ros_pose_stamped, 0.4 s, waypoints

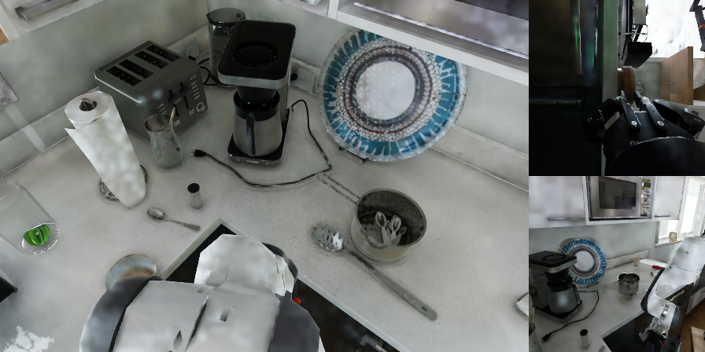R 368 247 26, 12 99 0, 0 0 100, 25. Camera 119 -63 823, 62 12 -78, 18 -98 0
pose: {position: {x: 0.3685, y: 0.2468, z: 0.0256}, orientation: {x: 0.043, y: 0.707, z: 0.704, w: 0.041}}
gripper: {position: 0.0253}

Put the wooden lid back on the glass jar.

pose: {position: {x: 0.3879, y: 0.3347, z: 0.1538}, orientation: {x: 0.043, y: 0.704, z: 0.707, w: 0.042}}
gripper: {position: 0.0001}
